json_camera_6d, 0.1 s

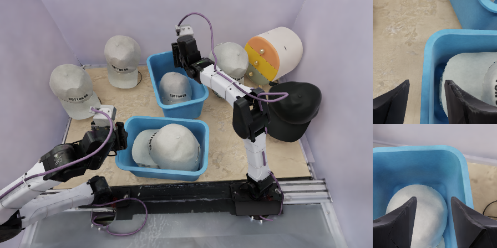R -16 -298 922, -20 -60 78, 98 -20 9, 46. L -241 32 742, 9 -53 84, 100 5 -7, 46. Camera 893, -1 -50 -87
{"right": {"position": [-0.016, -0.298, 0.922], "rotation": [-0.101, -0.778, -0.621, 0.976, -0.200, 0.092], "gripper": 0.046}, "left": {"position": [-0.241, 0.032, 0.742], "rotation": [0.007, -0.847, -0.532, 0.996, 0.055, -0.073], "gripper": 0.046}}

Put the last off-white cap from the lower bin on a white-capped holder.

{"right": {"position": [-0.045, -0.279, 0.953], "rotation": [-0.086, -0.823, -0.562, 0.984, -0.158, 0.082], "gripper": 0.046}, "left": {"position": [-0.241, 0.031, 0.742], "rotation": [0.008, -0.847, -0.532, 0.996, 0.055, -0.073], "gripper": 0.046}}
